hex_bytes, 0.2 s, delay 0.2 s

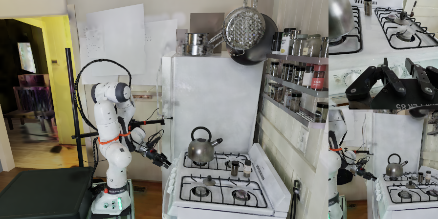R 27 750 1256, 82 43 -37, -36 -10 -93, 44. Camera 795, 0 28 96, 100 0 0

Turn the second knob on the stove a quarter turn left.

6C166D83D89E81C800805
